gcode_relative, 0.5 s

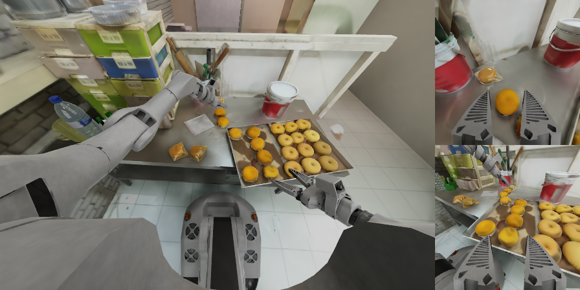R 263 -268 83, 72 37 -59, 46 -89 0, 96. L 775 16 89, 60 -38 -71, -53 -85 0, 92. Base. Head 0 54. Camera 48 25 612, 59 1 -81, 1 -100 0

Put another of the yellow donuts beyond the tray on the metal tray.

T1 G91 G1 X0.0 Y0.0 Z0.0 A0.0 B0.0 C0.0 S97.9
T2 G91 G1 X-1.7 Y2.3 Z-66.0 A0.3 B0.2 C0.2 S93.3
